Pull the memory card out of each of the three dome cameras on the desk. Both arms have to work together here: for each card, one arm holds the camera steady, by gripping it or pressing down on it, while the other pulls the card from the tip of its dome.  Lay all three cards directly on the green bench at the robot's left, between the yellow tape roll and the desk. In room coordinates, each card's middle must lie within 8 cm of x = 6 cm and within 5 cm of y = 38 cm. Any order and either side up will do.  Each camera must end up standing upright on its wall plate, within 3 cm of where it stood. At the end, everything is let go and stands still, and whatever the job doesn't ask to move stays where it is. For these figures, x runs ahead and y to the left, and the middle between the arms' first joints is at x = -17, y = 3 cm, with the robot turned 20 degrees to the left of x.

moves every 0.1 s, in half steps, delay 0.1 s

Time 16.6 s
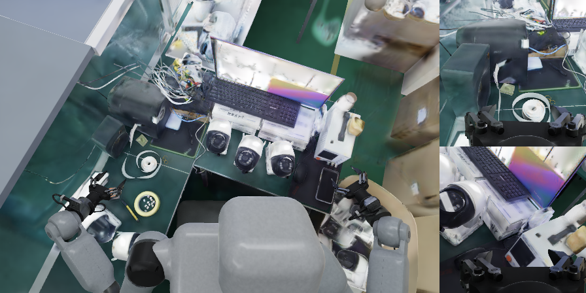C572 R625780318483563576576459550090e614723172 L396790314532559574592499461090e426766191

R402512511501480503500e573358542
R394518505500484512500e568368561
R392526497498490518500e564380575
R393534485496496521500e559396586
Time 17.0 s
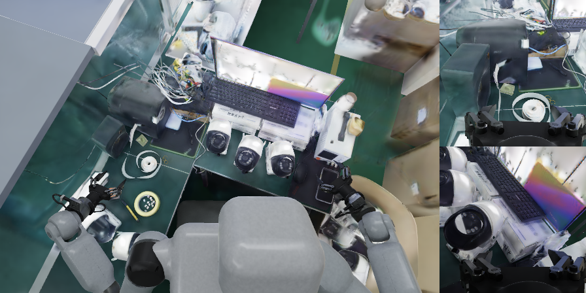C572 R607780322474558577573459555090e628697180 L396790314532559574592499461090e426766191

R401540476492502523500e552414593
R410544466487508527500e547432597
R424546460486514529500e541450595
R438548455484516525500e536466592
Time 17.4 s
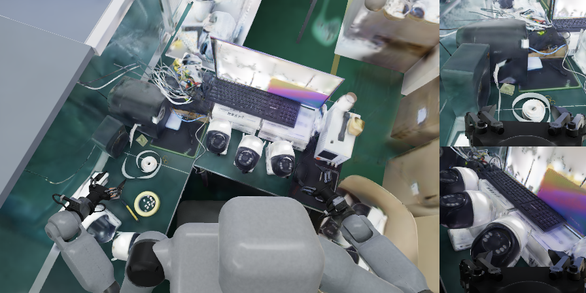C572 R591786319469555577582474552090e637681198 L396790314532559574592499461090e426766191

R449552450481518521500e531480584
R461548451482518520500e526492574
R469542452482518517500e519498562
R481538456484516514500e515500550
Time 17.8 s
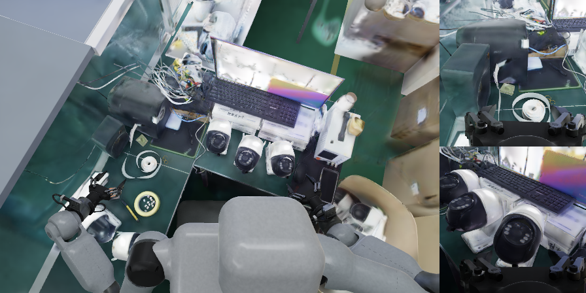C572 R583794311472559576591492540090e643677213 L396790314532559574592499461090e426766191

R483526467489510510500e510504535
R491518477492506505500e506504520
R493506488e503502509
R495502497
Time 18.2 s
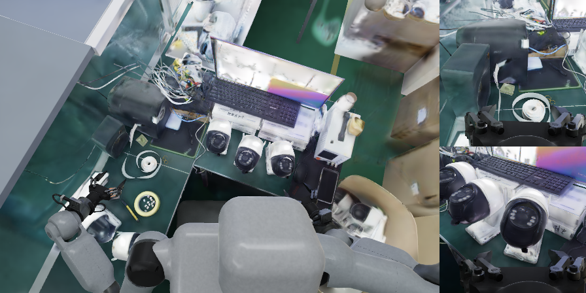C572 R581799305474562574594499534090e645677219 L396790314532559574592499461090e426766191

hold
hold
hold
hold
R500502500500500500460 L517490511500506500460
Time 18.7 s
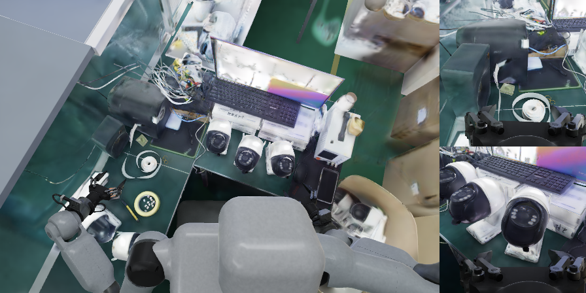C572 R581799305474562574594499534090e645677220 L396790314532559574592499461090e425766191

R502504501500500500460 L536480521500512500460
R502504501500498500460 L551470531503516499460e455476499
R503506502498498499464 L558468533503518499460e446468498
R505506503498500499476 L556474527499518502460
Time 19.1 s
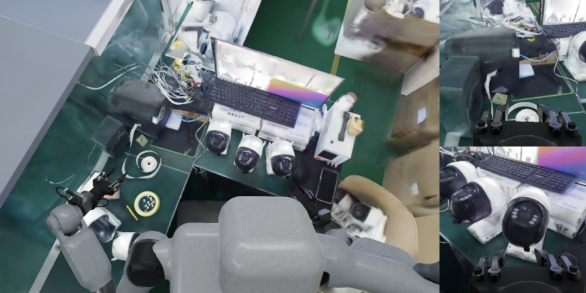C572 R580800305473563573594500535043e645677220 L403786319538558572589499454042e420764192

R505506503500500500488 L557472530500518500465
R504506505 L559470534501518498481
R504506505 L560472532500518500500e445474522
R504506505501498498500 L561474530502516501500e445468519
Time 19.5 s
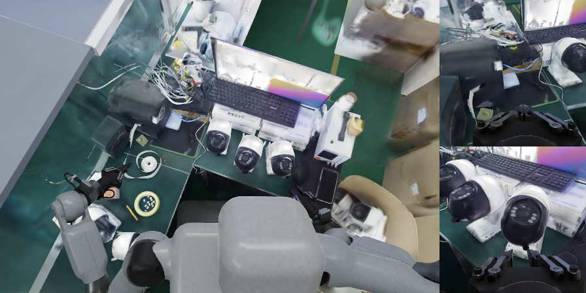C572 R581801305473563573594500535025e646678221 L415780325547558567582499443000e411762196

R505506503 L561482528500516500500
R504506505 L565486528500516500500
R504506505500498500500 L564486530502514501500
R504506505 L567488529500514500500e463486535
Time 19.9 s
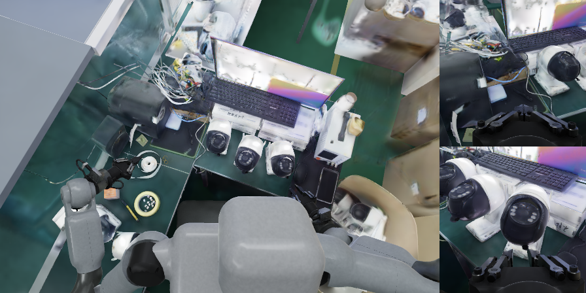C572 R581802306473563573593500536025e646679221 L427776331553558562576499435000e402758202

R507504504 L567490529500514500500e459480538
R504504505498498499500 L566496526500512500500
R504506505 L569498523500510500500
R506504506 L569498526500512500500e470486543
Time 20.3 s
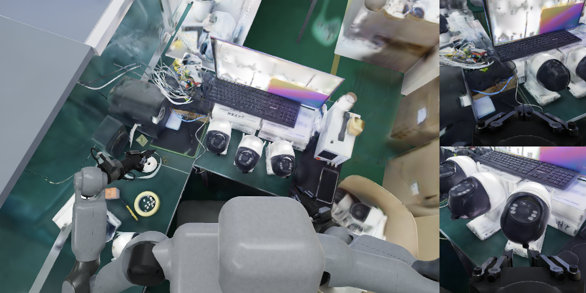C572 R581803306472564572593500537025e646679221 L440775337558558557570499429000e395756211

R504506505 L569498526500512500500e464480548
R504506505 L566502524500510500500
R504506505501498498500 L566502524500510500500
R504506505 L567500525500512500500e459466559
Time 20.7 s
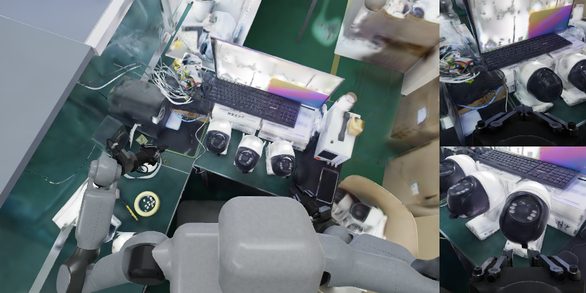C572 R582804307472564572593500537025e646680222 L453775343562557553565499424000e390754220

R504504505 L563502524499512502500
R504504505 L563504524499510502500
R504506505500498500500 L565502525500510500500e476472570
R504506505 L564504523500510500500
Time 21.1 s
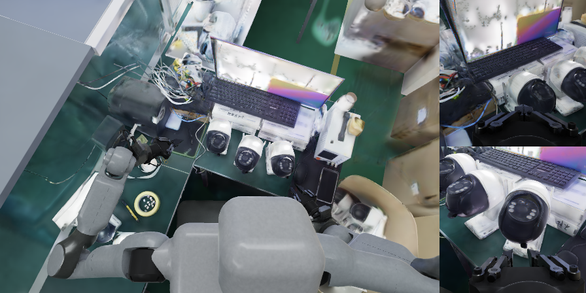C572 R582805307471564571593500538025e647681223 L467774348566557548559499419000e384749233

R506506506 L564504523499510502500
R504504505 L569502519500510500500e489476572
R504504505498498499500 L564504515499508502500
R504504505 L566506512499508502500
